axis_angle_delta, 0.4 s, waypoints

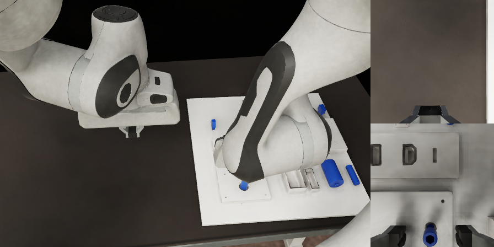R 348 -214 30, 1 0 -100, -5 -100 0, 51. L 409 56 129, 0 0 -100, -6 -100 0, 0. Camera -98 27 708, 66 -11 -74, -14 -99 2

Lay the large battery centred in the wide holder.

right position: -0.3 -1.0 3.0; rotation: 0.08 -0.94 -0.33 0.1; gripper: 5.0
left position: 0.0 0.0 0.0
